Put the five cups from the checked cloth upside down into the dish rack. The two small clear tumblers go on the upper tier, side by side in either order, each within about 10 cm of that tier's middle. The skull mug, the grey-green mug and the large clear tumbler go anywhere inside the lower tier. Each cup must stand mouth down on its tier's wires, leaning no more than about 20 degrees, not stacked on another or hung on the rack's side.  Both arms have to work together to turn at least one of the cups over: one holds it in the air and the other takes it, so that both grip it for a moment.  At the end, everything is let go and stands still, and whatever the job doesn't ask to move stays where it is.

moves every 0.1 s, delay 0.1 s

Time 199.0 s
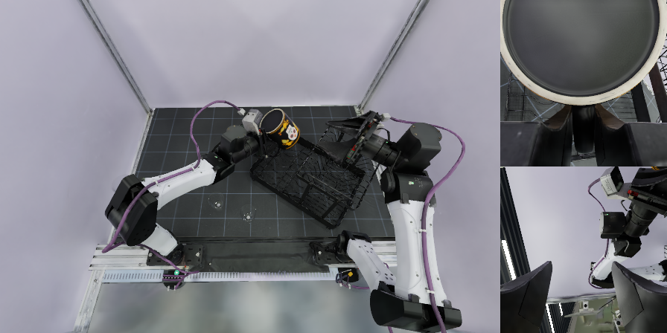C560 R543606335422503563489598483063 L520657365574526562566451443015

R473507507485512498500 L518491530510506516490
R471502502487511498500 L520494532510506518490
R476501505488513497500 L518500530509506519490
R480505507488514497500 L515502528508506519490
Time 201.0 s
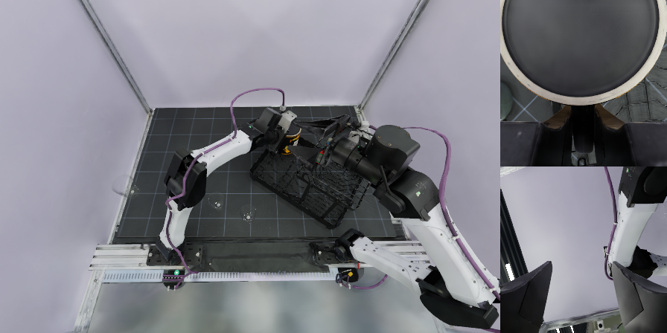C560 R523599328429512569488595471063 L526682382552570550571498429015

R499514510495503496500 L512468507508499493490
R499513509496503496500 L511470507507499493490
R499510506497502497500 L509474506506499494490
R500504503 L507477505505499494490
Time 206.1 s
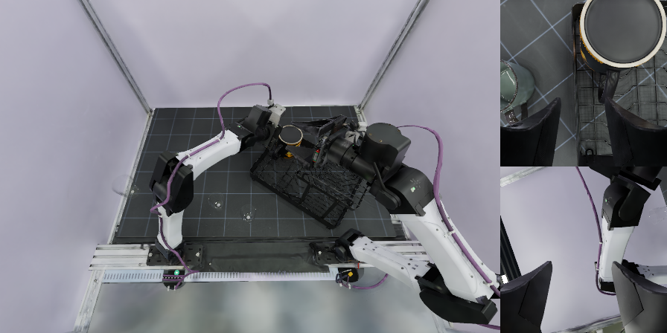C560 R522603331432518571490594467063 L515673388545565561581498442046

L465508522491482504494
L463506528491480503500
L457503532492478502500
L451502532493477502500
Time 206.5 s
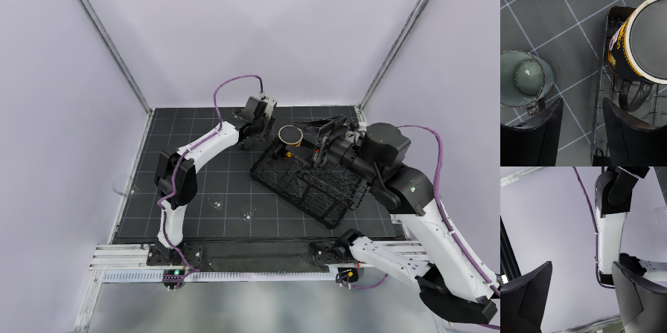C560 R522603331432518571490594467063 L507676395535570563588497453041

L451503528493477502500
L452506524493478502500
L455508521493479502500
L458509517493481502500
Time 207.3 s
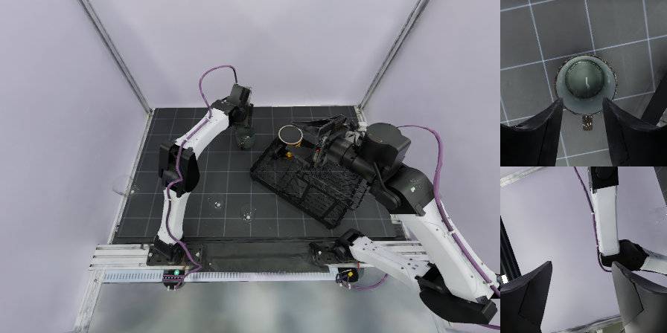C560 R522603331432518571490594467063 L487680408514575564598498481041

L480504505496489500500
L480504506496489500500
L480504506497489501500
L480504505497489501500
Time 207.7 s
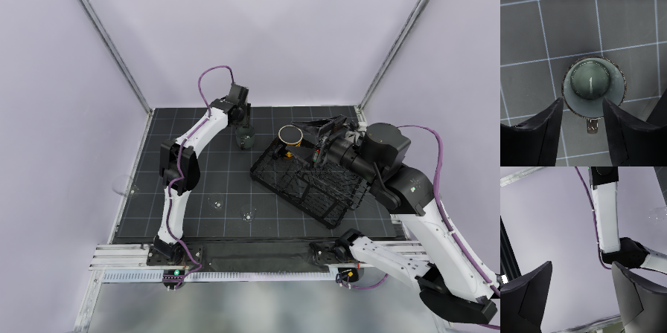C560 R522603331432518571490594467063 L485682410511576564599497487041

L481503504497490501500
L481502504497490501500
L482501503498491500500
L484500501498492500500
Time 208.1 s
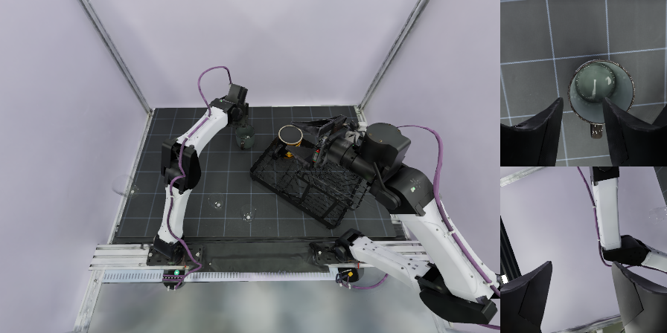C560 R522603331432518571490594467063 L483683411508577563600497491041

L487499500498494500500
L488499500498494501500
L489499499498495501500
L489499499498495501500
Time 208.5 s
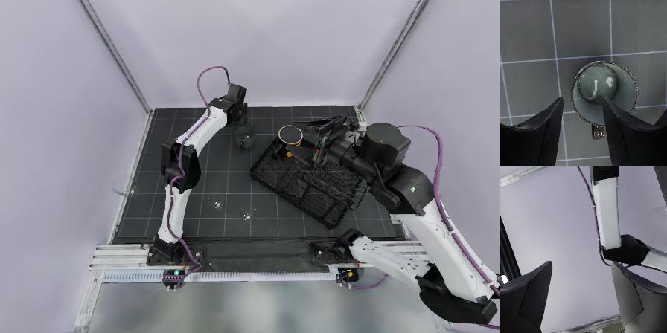C560 R522603331432518571490594467063 L482683411506577563600497493041

L490499500498496501500
L492498500499497500500
L496498501
hold
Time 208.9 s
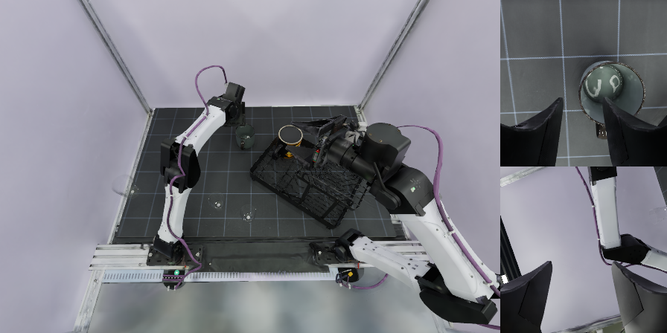C560 R522603331432518571490594467063 L479683411504578562600497497041

hold
L502500499
L502499500
L502499500
L502500500
L502500500
L502499500
hold
L501508501
L501517501
L501528503
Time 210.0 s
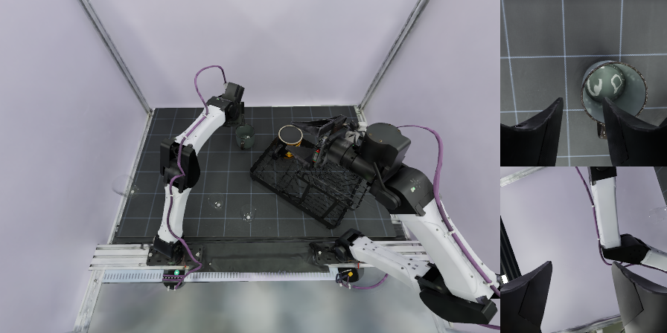C560 R522603331432518571490594467063 L479684412504578562600497498041

L501536503
L502534506
L503534508
L502532507
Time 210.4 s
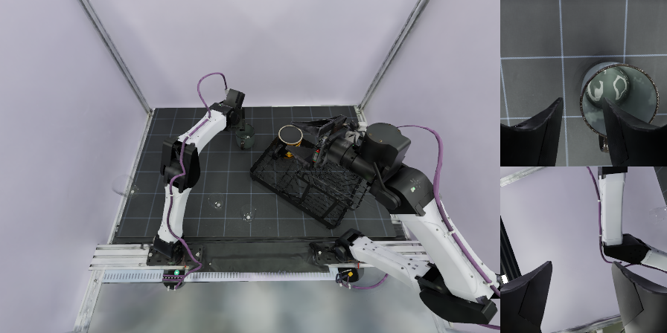C560 R522603331432518571490594467063 L479691412503578562600497498041

L501528505
L500520503
L499513502
L499510501
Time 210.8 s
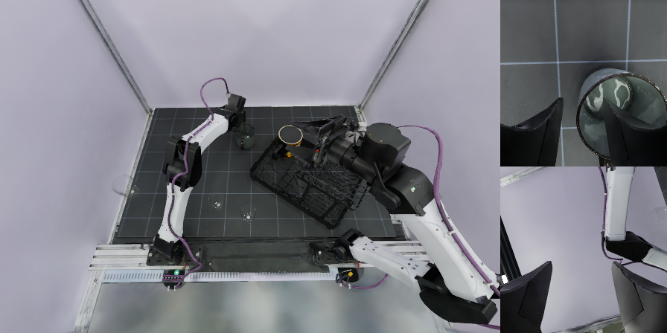C560 R522603331432518571490594467063 L480696414504578563600497498041

L498510499
L498511498
L497511498
L498509498497500500460
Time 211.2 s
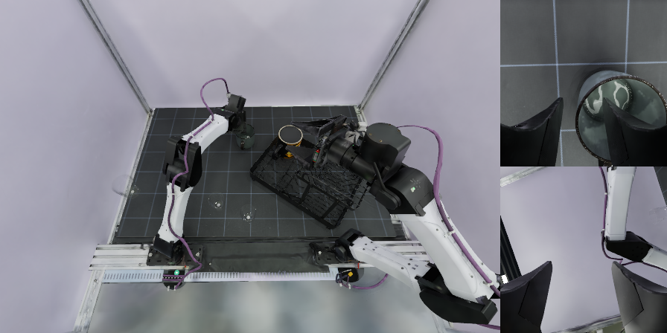C560 R522603331432518571490594467063 L480697414504577563600497498041

L498505500498500500460
L499501500499501500473
L501499500499500499494
L501499499499500499494
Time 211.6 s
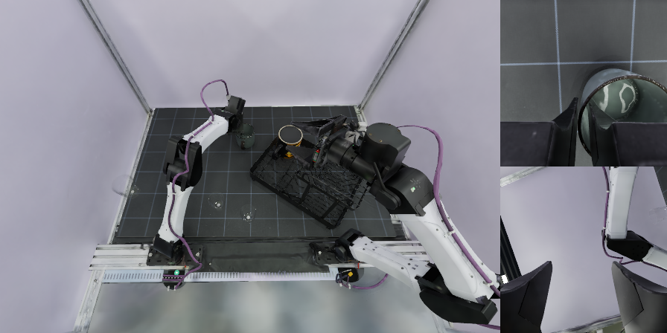C560 R522603331432518571490594467063 L479699414503578562600498498008

L501499499499500499494
R498502501 L501488500
R497502502 L501477500
R496504502501501500500 L501462499500500497494
R495505503 L501449499501500495494
R494507504501503500500 L504445497501500486494
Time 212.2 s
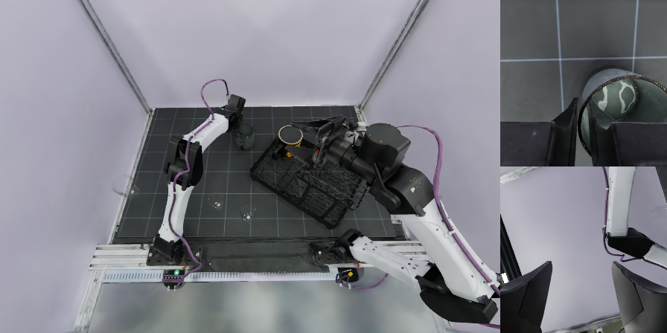C560 R521603331431517571490594468063 L479699412502581558600499498008

R494509507501504499500 L508444497502499478494
R494509507501505499500 L511443491502499472494
R494509508501506499500 L514435485502499469494
R494510509502507499500 L519426480502499467494
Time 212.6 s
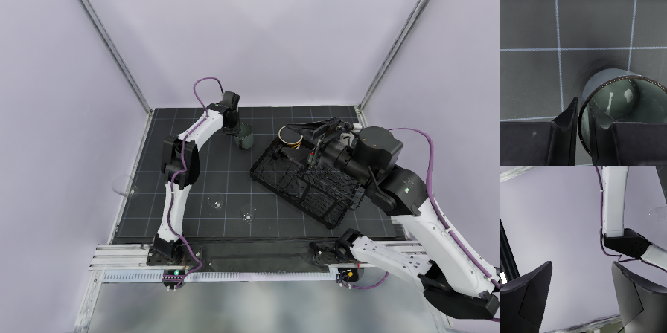C560 R519604330432516571491595470063 L477697408513586550599484501008

R496508509501506499500 L522427488506500472494
R496509510501506499500 L524428486506500471494
R495509511501507499500 L523432482504500470494
R492511509502507499500 L523434476502500467494
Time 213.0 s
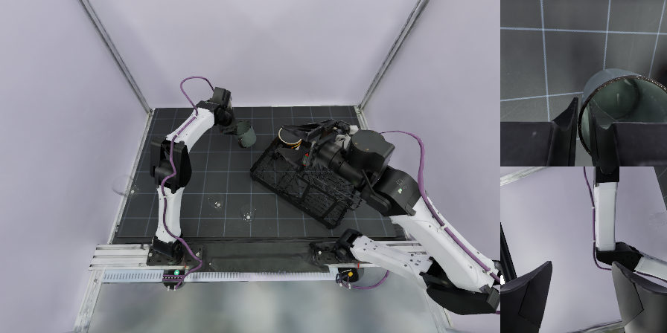C560 R517606331434515574490595471063 L480688403529583548594465504008

R489514509502507498500 L523429475502500465494
R494511510501507499500 L521432485505500471494
R494510511502508499500 L524428485506501470494
R494511511502508499500 L525427483505502468494
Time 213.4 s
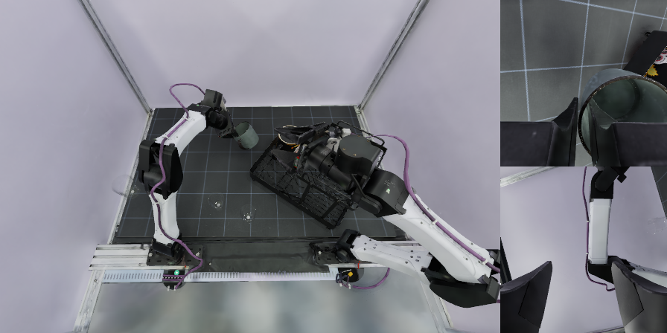C560 R513609332437516576491596472063 L481683396542580543585449510008

R490514509502508499500 L525429475503502466494
R494510508502507499500 L521434480504502471494
R493510509502508499500 L521429480505502470494
R493511510502509499500 L522426478505503468494
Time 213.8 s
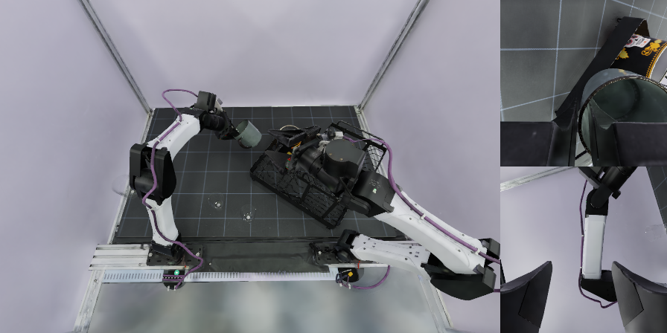C560 R509612334440515579491596475063 L485676390557571541572433516008

R489514509503509498500 L522425472503504465494
R493514509502508498500 L519430477504504471494
R494513510502509498500 L519427477504504470494
R494512510503509499500 L519425475504505469494
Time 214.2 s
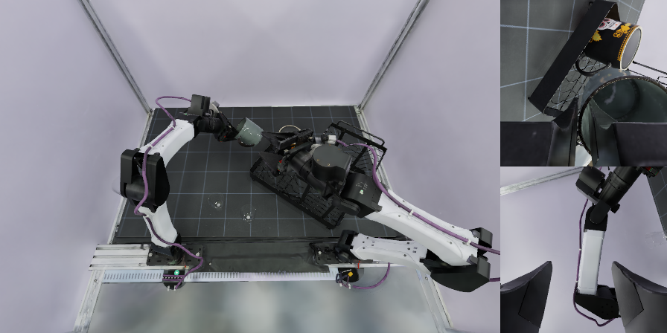C560 R505615335444515582491597477063 L488669385570560539557421522008

R490514508503510498500 L518425467501505466494
R492514507502508498500 L515431472503506471494
R494513508502508498500 L514428474504506472494
R497511509502509498500 L512430476505506474494
